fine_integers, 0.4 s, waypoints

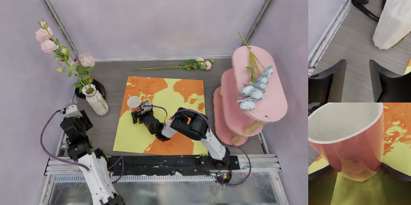R 303 133 37, 83 53 -15, 51 -84 -18, 73. L 191 402 171, 82 38 -43, 42 -91 0, 40. Camera -156 13 955, 49 2 -87, -1 -100 -3
30337,13309,3676,-20382,-3974,-16599,7264,19104,40183,17088,-24195,-5319,-15222,3993

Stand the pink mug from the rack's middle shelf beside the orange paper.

30698,14312,4145,-19738,-3306,-17120,3444,19083,40190,17060,-24194,-5340,-15213,4044
